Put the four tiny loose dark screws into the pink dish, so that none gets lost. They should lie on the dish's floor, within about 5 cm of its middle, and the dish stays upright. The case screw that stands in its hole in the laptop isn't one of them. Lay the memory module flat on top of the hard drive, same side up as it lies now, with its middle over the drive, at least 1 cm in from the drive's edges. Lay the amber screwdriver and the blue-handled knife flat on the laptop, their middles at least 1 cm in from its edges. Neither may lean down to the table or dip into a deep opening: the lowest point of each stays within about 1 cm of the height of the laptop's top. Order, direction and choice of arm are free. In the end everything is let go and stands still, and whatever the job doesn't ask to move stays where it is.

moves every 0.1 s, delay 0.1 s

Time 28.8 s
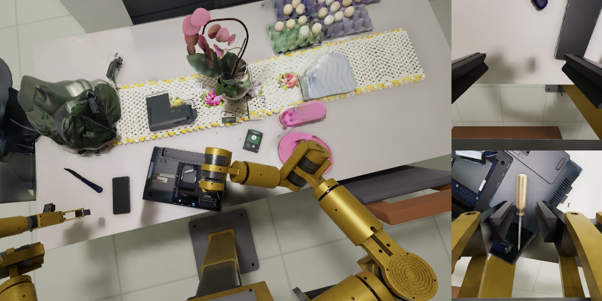C579 R488741268496600509589499545032e552674265 L355732230502600502597498524092e324686195

R508495508
hold
hold
hold
R504503502499497500500e504502502
R515513505497491498500e515507506
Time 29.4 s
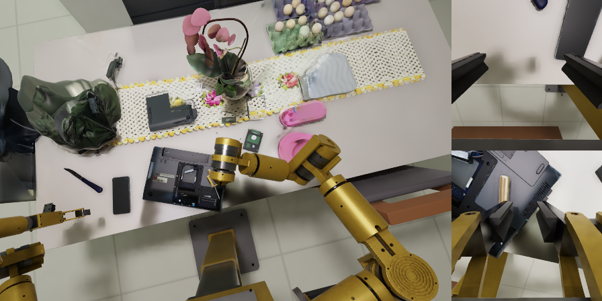C579 R493738271497600509587499549032e558673270 L355732230502600502597498524092e324686195

R529523509496485496500e526513509
R537528511495482496500e532516510
R536527509495484497500e533515509
R526518506496490498500e523510506
R513508503498496499500e510505502
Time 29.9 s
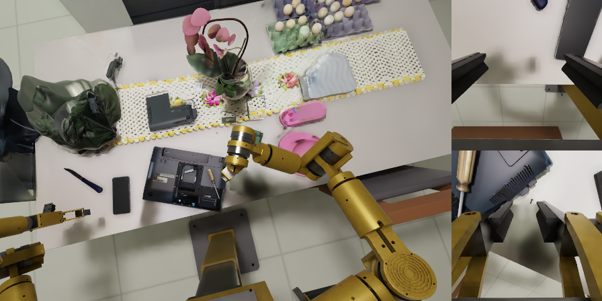C579 R506749275500600501570499571032e568678273 L355732230502600502597498524092e324686195

R504502501
hold
hold
hold
R500502500500500500487
R500502500500500500487
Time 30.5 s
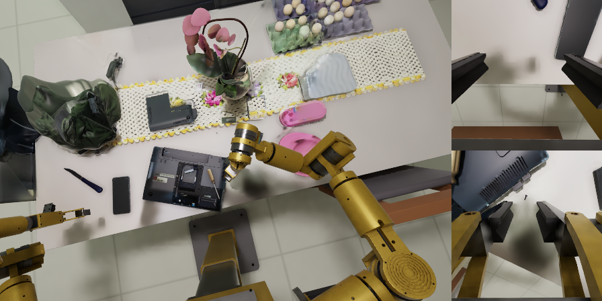C579 R508750275501600500568500573030e571679274 L355732230502600502597498524092e324686195

R500503500500500500490
R500503500
R501503500
R500502500
R500502500
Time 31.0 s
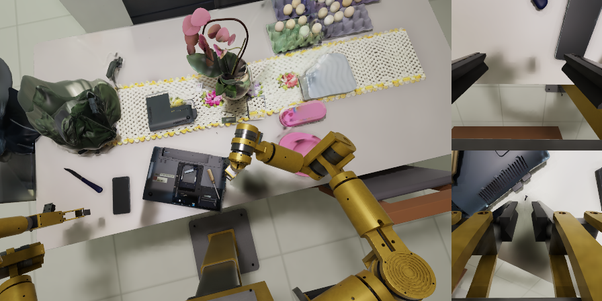C579 R508751275500600500569500573019e571679274 L355732230502600502597498524092e324686195

R500502499
R500503499
R500503500
R500503500
R501502500
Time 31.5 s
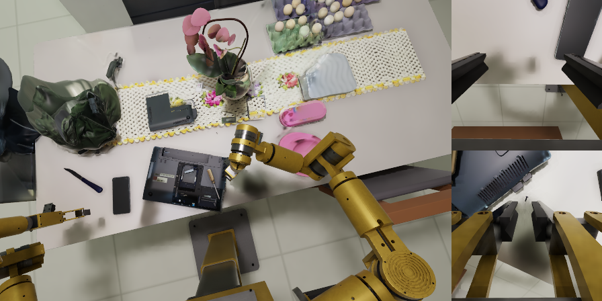C579 R508752275500600500569500573019e571680273 L355732230502600502597498524092e324686195

R501502500
R500503500
R500503500
R500503499
R500503499
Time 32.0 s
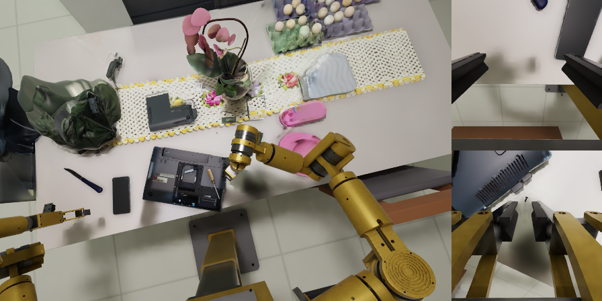C579 R508753275500600500568500573019e572681273 L355732230502600502597498524092e324686195

R501502500
R501502500
R500503500
R500503500
R500503500
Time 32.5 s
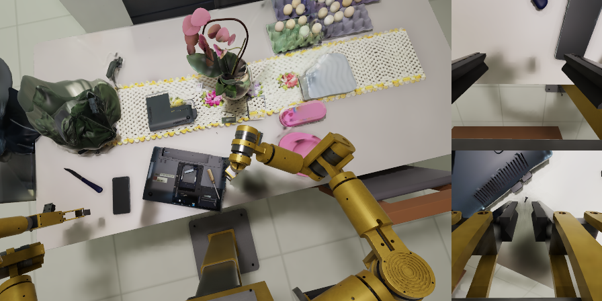C579 R508755275500600500569500573019e572681273 L355732230502600502597498524092e324686195

R500503500
R501502499
R501502500
R500503500
R500503500
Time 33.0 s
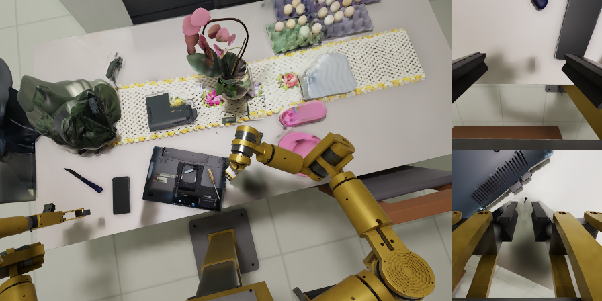C579 R508756275500600500569500573019e572682273 L355732230502600502597498524092e324686195

R500503499
R500502500
R500502500
R501503500
R501503499
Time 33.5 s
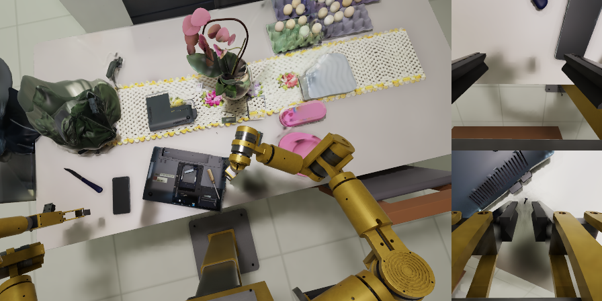C579 R508757275500600500569500573019e572682273 L355732230502600502597498524092e324686195

R500503500
R500503500
R500503500
R501502500
R501502500
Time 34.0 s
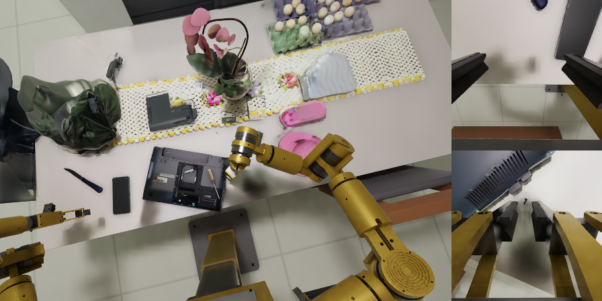C579 R508759275500600500569500573019e573683272 L355732230502600502597498524092e324686195

R500503500
R500503499
R500502499
R500502500
R500502500
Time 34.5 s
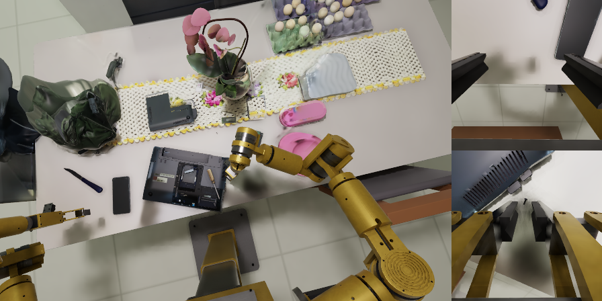C579 R508760275500600500569500573019e573684272 L355732230502600502597498524092e324686195

R500502500
R500502500
R500502499
R500502499
hold
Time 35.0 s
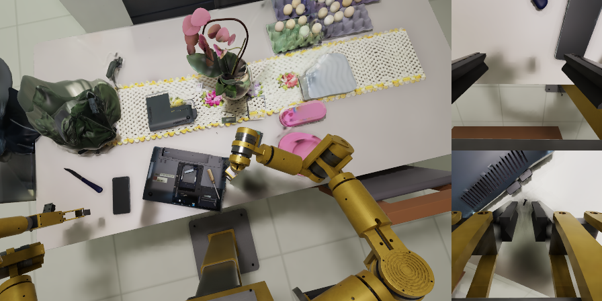C579 R508761275500600500569500573019e573684272 L355732230502600502597498524092e324686195

R501501500
R501502500
R500502500
R500500500
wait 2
R501499500
R501498500
hold
R500499500500500500482
R500500500500500500482
R500500500500500500491
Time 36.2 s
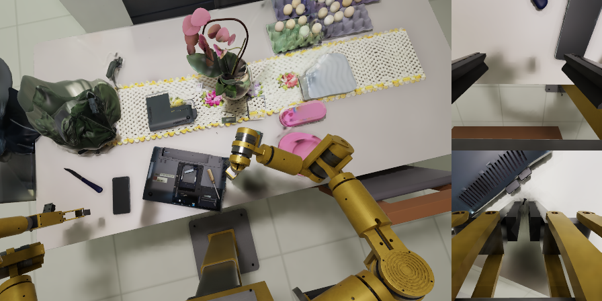C579 R509761275500600500568500573006e573684272 L355732230502600502597498524092e324686195

hold
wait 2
R500492500
R500484500
R518475506500502500498
R537470511500505500498
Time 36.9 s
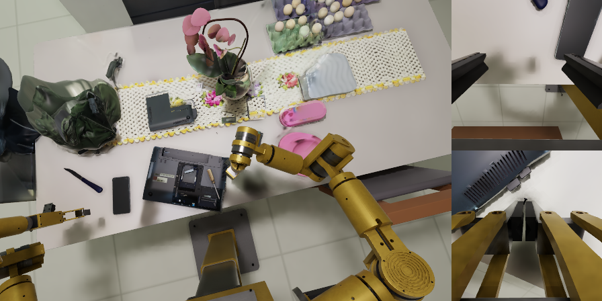C579 R510757275501600499568500573003e574682273 L355732230502600502597498524092e324686195

R546469516501506500498
R547469516501506500498
R547468516501506500498
R546468516501506500498
R546469516501506500498
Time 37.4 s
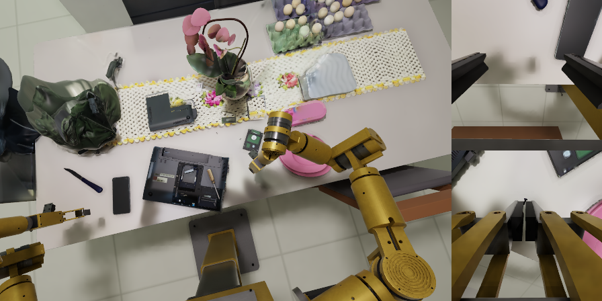C579 R533740280501600499575500566003e591677280 L355732230502600502597498524092e324686195

R546469515501506500498
R528481510501504500498
R509494505e512491502
Re505494501
hold
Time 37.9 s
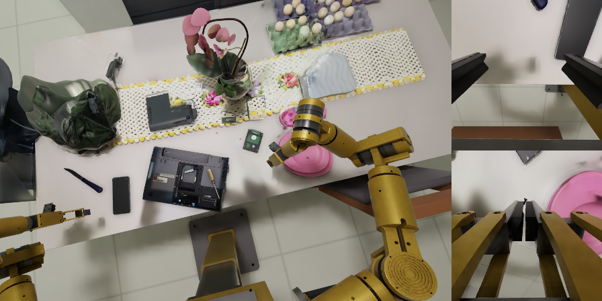C579 R546731285501600500579500561003e603671283 L355732230502600502597498524092e324686195

hold
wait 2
R504504502499501500498e507501499
R515515507498502501498e524504497
R531528513498504502498e546506492
R550539516498506501498e563504485
